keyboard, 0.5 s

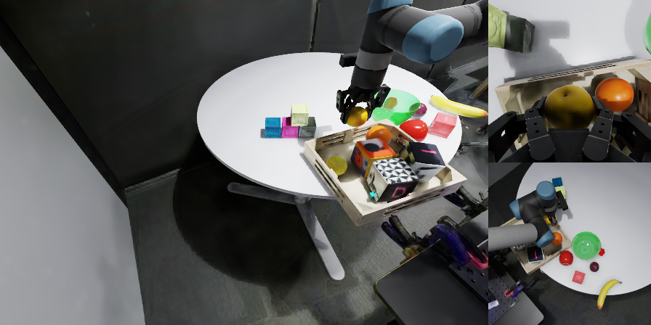R 292 424 576, 0 100 -1, 99 0 12, 56. Camera 548, -6 71 70, 100 8 0

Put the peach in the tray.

> a5 r1 s5 q2 x40
